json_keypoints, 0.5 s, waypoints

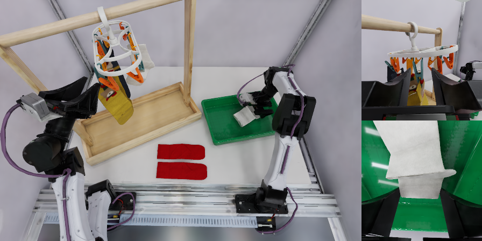R 446 -369 30, -7 23 -97, 97 25 -1, 79. L 229 269 469, 75 -40 53, -48 -88 0, 39. Camera -121 8 864, 51 2 -86, 2 -100 -1
{"right": {"points": [454.7, -396.7, 146.9, 398.7, -381.3, 30.9, 494.0, -356.2, 30.1]}, "left": {"points": [139.8, 316.8, 405.3, 215.2, 242.9, 469.5, 243.2, 294.8, 469.3]}}

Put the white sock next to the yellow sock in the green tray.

{"right": {"points": [455.2, -403.8, 144.5, 400.4, -381.7, 30.2, 491.0, -359.9, 28.9]}, "left": {"points": [139.6, 316.7, 405.4, 215.0, 242.6, 469.4, 243.0, 294.5, 469.2]}}
